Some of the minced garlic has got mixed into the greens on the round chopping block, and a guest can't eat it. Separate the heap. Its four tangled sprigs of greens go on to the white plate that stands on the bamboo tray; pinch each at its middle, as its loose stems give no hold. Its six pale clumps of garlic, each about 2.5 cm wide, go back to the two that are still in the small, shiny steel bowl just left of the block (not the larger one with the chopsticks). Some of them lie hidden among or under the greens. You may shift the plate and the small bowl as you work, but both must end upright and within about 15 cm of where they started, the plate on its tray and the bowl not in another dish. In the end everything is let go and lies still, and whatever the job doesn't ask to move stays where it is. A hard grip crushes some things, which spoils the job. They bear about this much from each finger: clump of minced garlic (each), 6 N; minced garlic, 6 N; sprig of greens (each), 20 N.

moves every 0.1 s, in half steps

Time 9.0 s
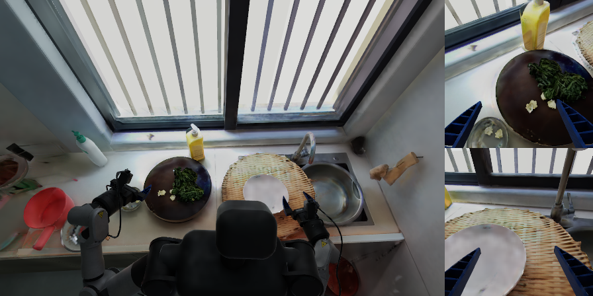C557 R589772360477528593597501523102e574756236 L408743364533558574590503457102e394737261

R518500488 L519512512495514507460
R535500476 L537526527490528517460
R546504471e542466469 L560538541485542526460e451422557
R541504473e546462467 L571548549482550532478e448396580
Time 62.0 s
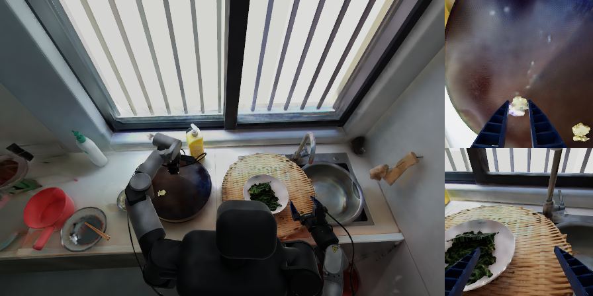C557 R597772355477528593597501523102e586746228 L436790401499600500511500401025e422708338

L402462446
L377484433
L381496434
L379502431
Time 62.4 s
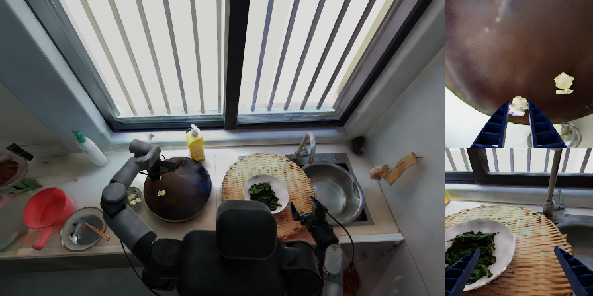C557 R597772355477528593597501523102e586746228 L412787388499600500510500401025e403703325

L379502429
L379500429
L379500429
L377504431
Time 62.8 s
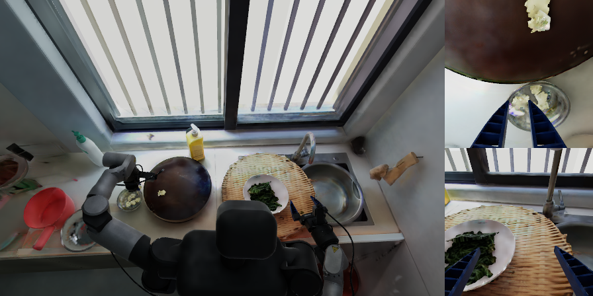C557 R597772355477528593597501523102e586746228 L391787376499600500510500400025e394699313

L377508431
L408544447
L436578462
L474580479
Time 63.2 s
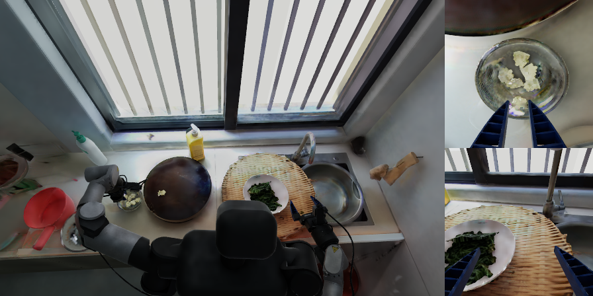C557 R597772355477528593597501523102e586746228 L372795366499600501510501401025e390701306

L491562489
L502532498
L500510496
hold
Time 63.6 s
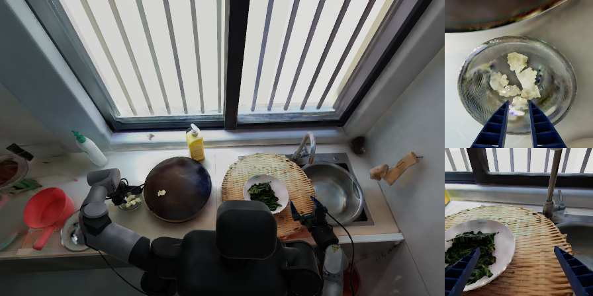C557 R597772355477528593597501523102e586746228 L371803364499600500511500401025e391705308

hold
L500498500500500498514
L500496500500500498513
L508468501500498500507
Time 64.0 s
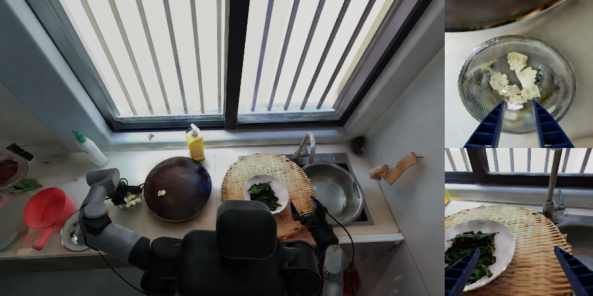C557 R597772355477528593597501523102e586746228 L371802364500600500511500401037e391704307

L518440502
L553420512
L587418516
L620448522502502498500
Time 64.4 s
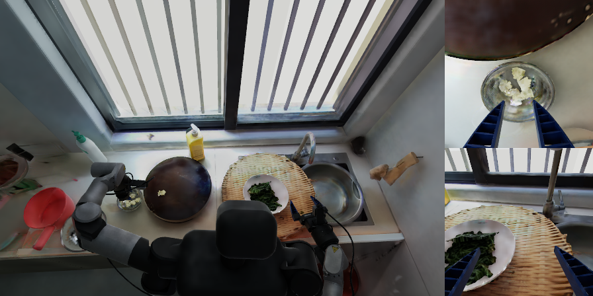C557 R597772355477528593597501523102e586746228 L384788366499600500514500401037e390696305

L630480523
L637500520
L637504520500502498500
L607506515
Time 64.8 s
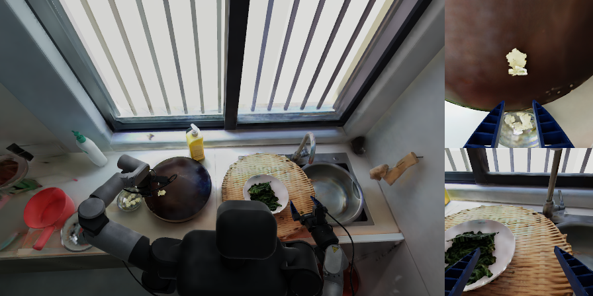C557 R597772355477528593597501523102e586746228 L410788370500600500515500401037e392697310

L579506511e515524528
L538502506e508518515
L516500502
hold
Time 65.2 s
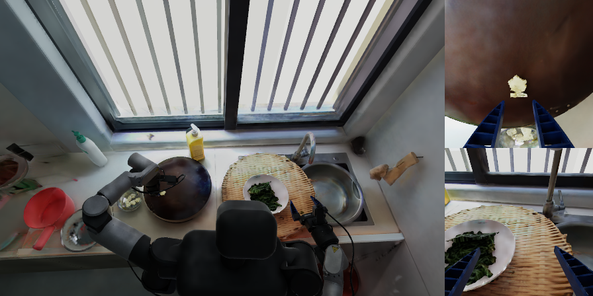C557 R597772355477528593597501523102e586746228 L417788371500600500514500401037e394700313

hold
L498520500
L498538500
L500544496498500500495
L500538496498500500495
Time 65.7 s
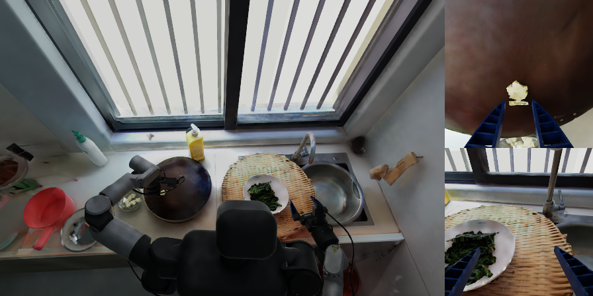C557 R597772355477528593597501523102e586746228 L417794371500600500514500401035e394702314

L500520498498500500495
L500508498500500500495
L502502500500500500495
L500502500500500500495
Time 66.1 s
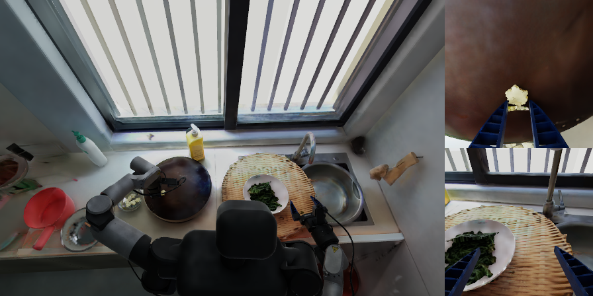C557 R597772355477528593597501523102e586746228 L417796371500600500514500401028e394703314

L500500500500500500495
L500500500500500500495
L500500500500500500495
L500500500500500500495
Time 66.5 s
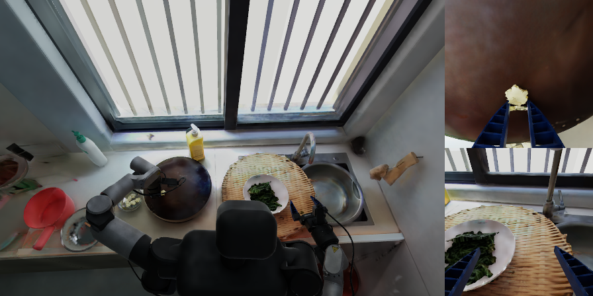C557 R597772355477528593597501523102e586746228 L417796371500600500514500401023e394703314

L500500500500500500495
L500500500500500500495
L488474499500500500495
L476446497500500500508
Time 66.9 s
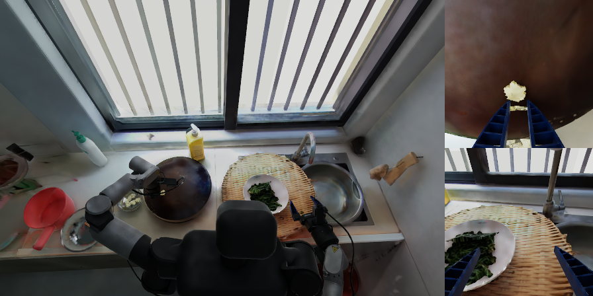C557 R597772355477528593597501523102e586746228 L417795370500600499514499401022e394702314

L428446498
L390462495
L362488490
L364504490
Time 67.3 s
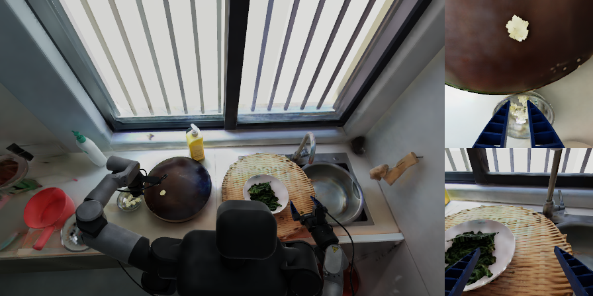C557 R597772355477528593597501523102e586746228 L394787369500600500512500401022e391698307

L396546490
L428578494
L473580493
L493560495
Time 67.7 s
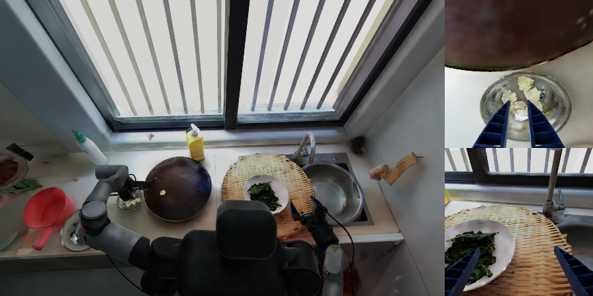C557 R597772355477528593597501523102e586746228 L381800368500600500514500401022e391703308

L502532498
L500512496
hold
hold
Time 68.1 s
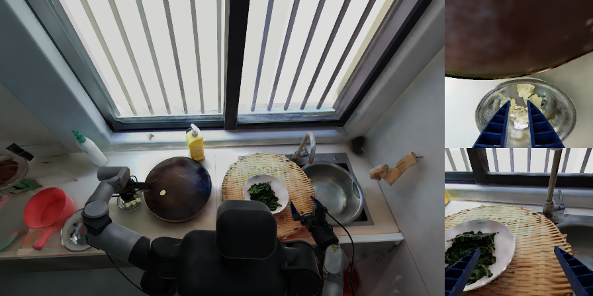C557 R597772355477528593597501523102e586746228 L382802368500600500514500401022e391705309

L498498500502500502516
L498496500502500502516
L504472498500502500509
L512448501
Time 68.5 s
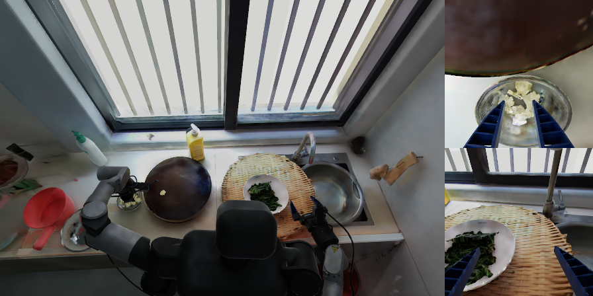C557 R597772355477528593597501523102e586746228 L382799367499600500514500401037e391703308

L543424509
L571416512
L599444516
L615478518
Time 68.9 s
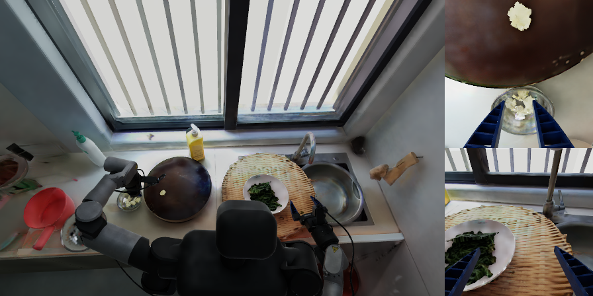C557 R597772355477528593597501523102e586746228 L397787369499600500515501401037e391697307

L625500513500504498500
L623504515
L593504511
L570504508
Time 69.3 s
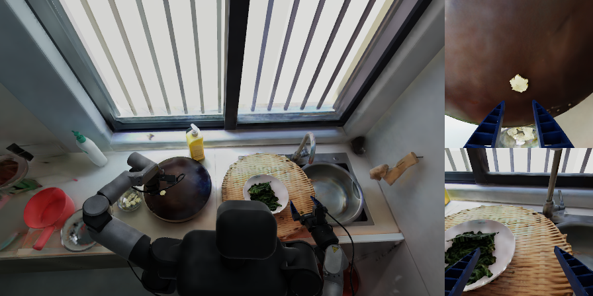C557 R597772355477528593597501523102e586746228 L418788372500600501514500401037e394699313

L532504502
L514502500
hold
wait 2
L502518500
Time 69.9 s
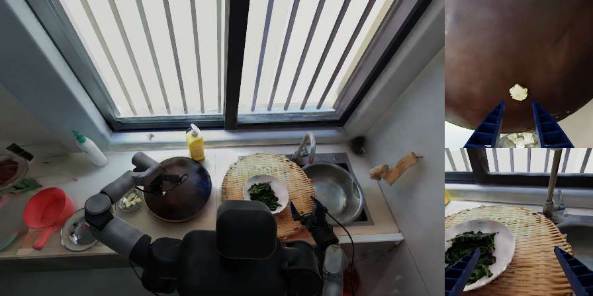C557 R597772355477528593597501523102e586746228 L421789372500600501513501401037e395700315

L502538500
L502544498498498500495
L500536498498498500495
L500520500500500500495
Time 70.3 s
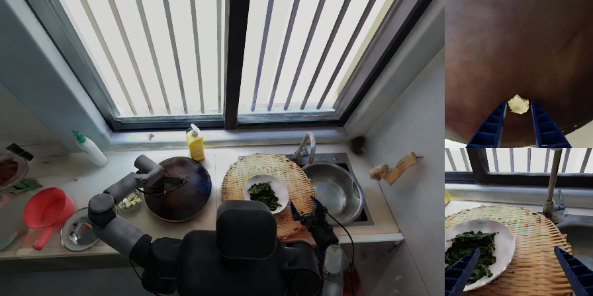C557 R597772355477528593597501523102e586746228 L422796372500600500514500401033e396703316

L500508500500500500495
L500502500500500500495
L500500500500500500495
L500500500500500500495
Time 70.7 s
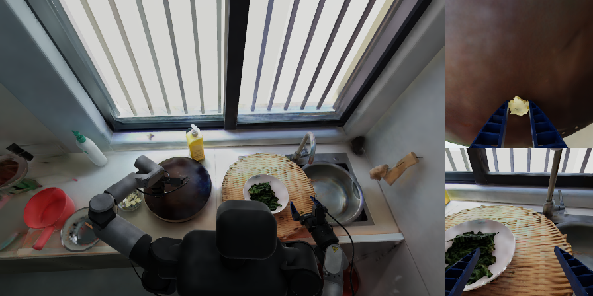C557 R597772355477528593597501523102e586746228 L422796372500600500514500401026e396704316

L500500500500500500495
L500500500500500500495
L500500500500500500495
L500500500500500500495
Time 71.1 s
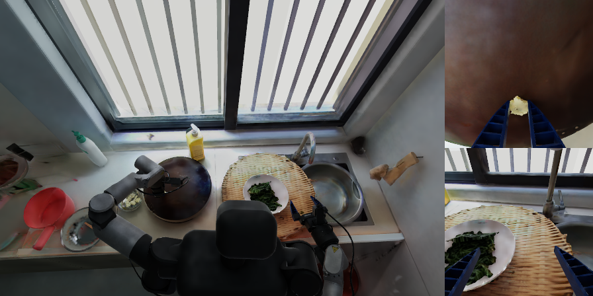C557 R597772355477528593597501523102e586746228 L422796372500600500514500401024e395703316

L490476497500500500495
L480450496500500500508
L437446489
L402458478
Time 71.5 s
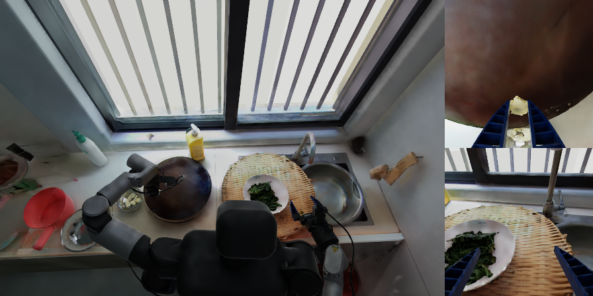C557 R597772355477528593597501523102e586746228 L413788369500600500512500401024e393699311

L375480471
L375494471
L373506467
L371512467
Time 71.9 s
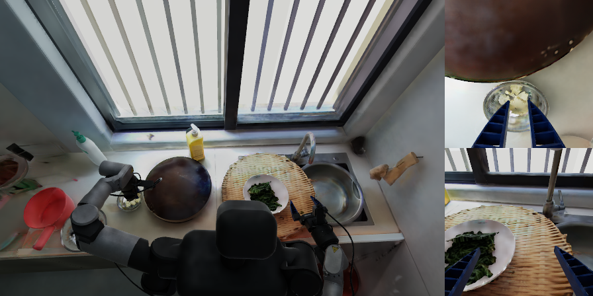C557 R597772355477528593597501523102e586746228 L388787364500600500512500401024e389695303

L404546475
L440578483
L481576488
L495556493
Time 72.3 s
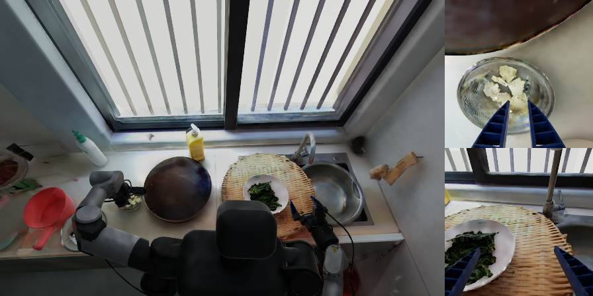C557 R597772355477528593597501523102e586746228 L377800361500600500514500401024e389700303

L500528500
L500510498e498514498
hold
hold
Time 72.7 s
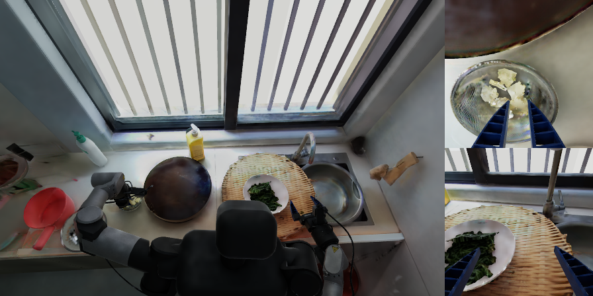C557 R597772355477528593597501523102e586746228 L377802361500600500514500401024e389702303

hold
hold
L500498500500500500514
L500496500500500500514
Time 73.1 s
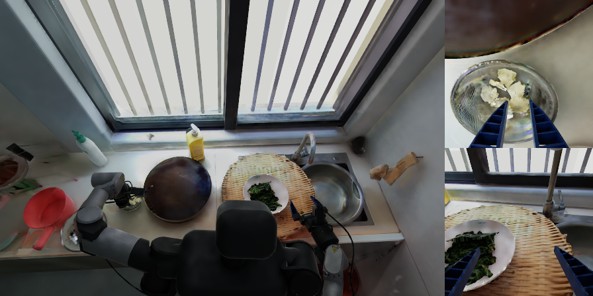C557 R597772355477528593597501523102e586746228 L377802361500600500514500401028e389702303

L502466500500500500509
L502438498
L511402493
L522382482
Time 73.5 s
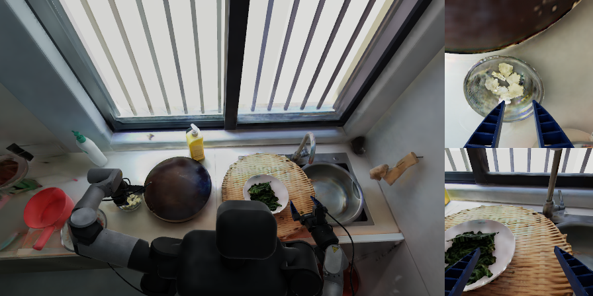C557 R597772355477528593597501523102e586746228 L379791359500600499514499401037e388696300

L522400482502500500533
L522428486502500500533
L513466491500500500519
L504486500
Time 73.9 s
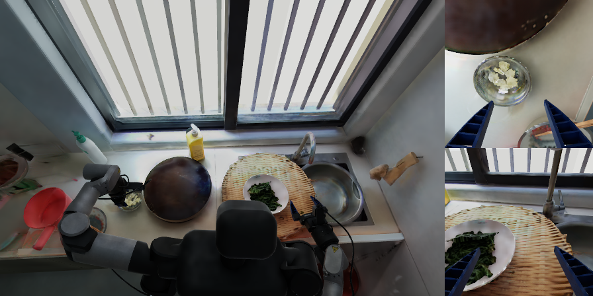C557 R597772355477528593597501523102e586746228 L383776356500600500514500401069e387687294

hold
hold
hold
hold
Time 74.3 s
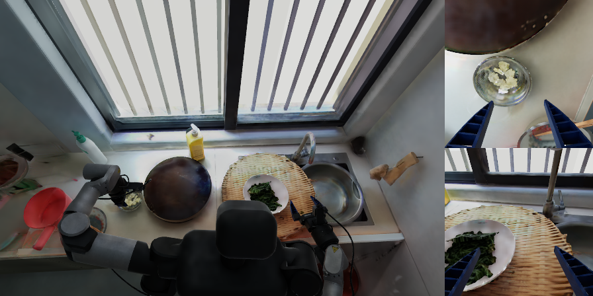C557 R597772355477528593597501523102e586746228 L383776356500600500514500401069e387687294

hold
hold
hold
hold
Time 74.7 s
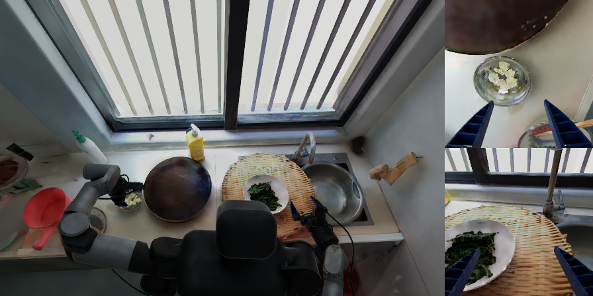C557 R597772355477528593597501523102e586746228 L383776356500600500514500401069e387687294

hold
hold
hold
hold
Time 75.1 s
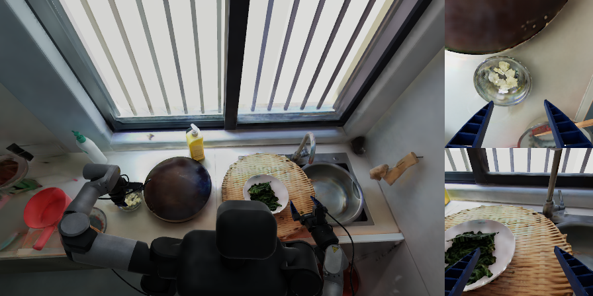C557 R597772355477528593597501523102e586746228 L383776356500600500514500401069e387687294

done
